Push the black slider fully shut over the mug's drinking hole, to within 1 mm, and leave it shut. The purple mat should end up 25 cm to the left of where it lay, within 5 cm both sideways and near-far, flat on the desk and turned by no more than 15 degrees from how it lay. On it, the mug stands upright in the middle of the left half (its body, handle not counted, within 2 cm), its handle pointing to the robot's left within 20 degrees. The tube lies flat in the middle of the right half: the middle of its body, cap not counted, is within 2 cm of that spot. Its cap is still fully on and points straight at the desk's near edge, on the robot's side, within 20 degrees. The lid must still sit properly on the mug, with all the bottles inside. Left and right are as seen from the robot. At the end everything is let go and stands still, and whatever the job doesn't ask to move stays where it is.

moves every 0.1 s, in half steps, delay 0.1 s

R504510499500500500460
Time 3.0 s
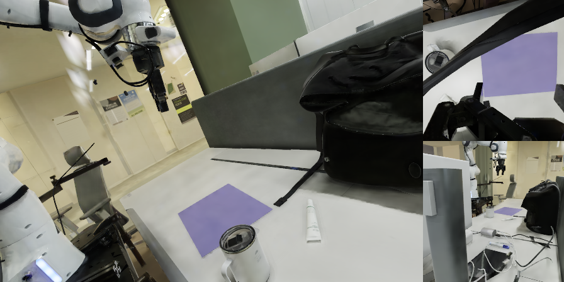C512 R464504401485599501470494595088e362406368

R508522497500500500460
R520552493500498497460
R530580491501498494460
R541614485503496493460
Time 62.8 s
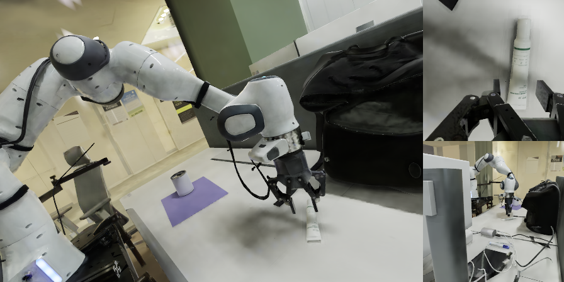C512 R527597375496600498592502461050e433463397

R518546502505500494500
R517540503504500492500
R518526504505500494500
R516516506505500494500
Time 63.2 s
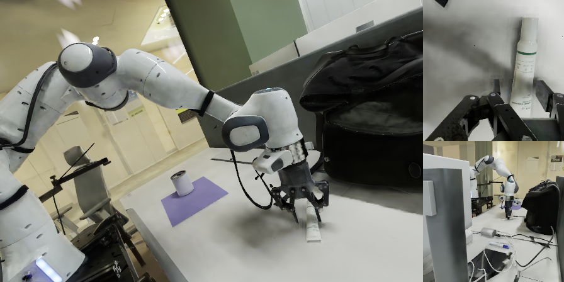C512 R527603374497600497592502461050e435468396

R515508507505500494500
R515506507505500494500
R512506506505500494500
R512506506505500494500
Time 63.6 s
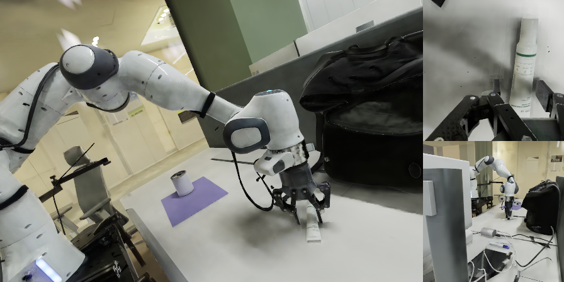C512 R527603375497600497592502461050e435468396

R510506503504500495500
R506504501
R503502500
hold
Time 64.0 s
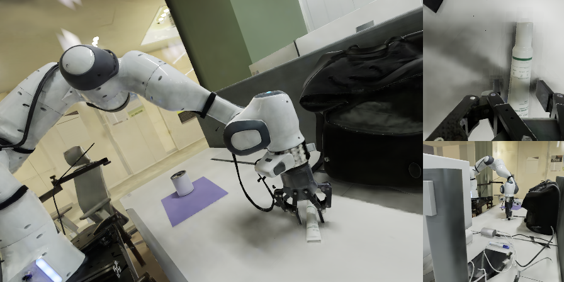C512 R529604375499600499592500460050e435469395

hold
hold
hold
hold
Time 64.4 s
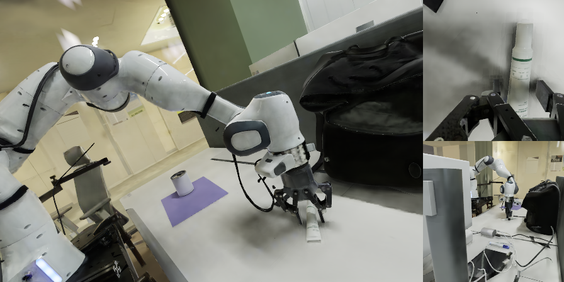C512 R529604375500600499592500461050e436469395

R500500500500500500460
R500500500500500500460
R500500500500500500460
R500500500500500500463
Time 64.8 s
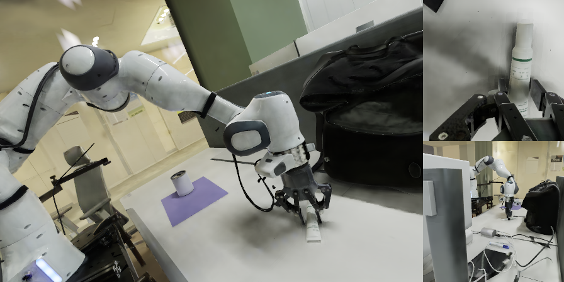C512 R529604375500600499592500461032e436469395

R500500500500500500473
R500500500500500500473
R500500500500500500473
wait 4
R500490500
R500482500
R500460500
R497438500
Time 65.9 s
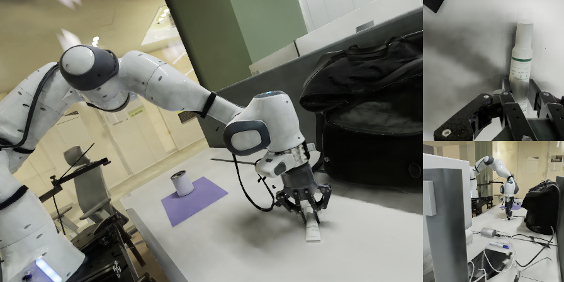C512 R529603375500600500592500461026e435468395

R496432498
R490432500
R478450501
R472466498500500507490
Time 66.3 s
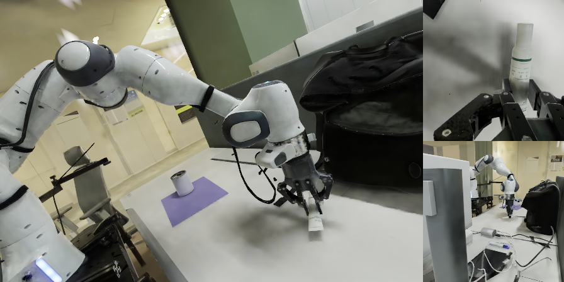C512 R533597376503600500592498461026e435466395

R469478498499500508490
R470484497499500508490
R472484495497500507490
R475482496497500507490
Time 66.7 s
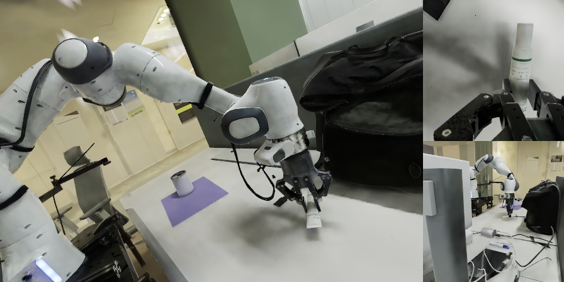C512 R532596376502600501592499460026e434464395

R478482496
R484484499
R490490500
R494496499
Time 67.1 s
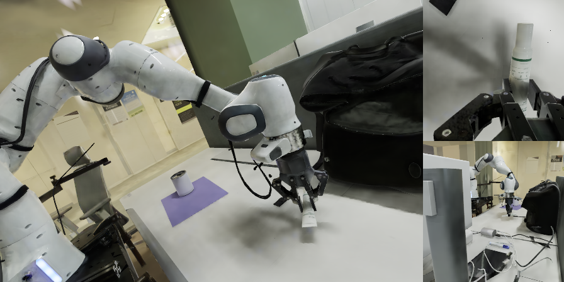C512 R529594375499600500592501461026e433462396

hold
R502504499
R504504499
R506504501
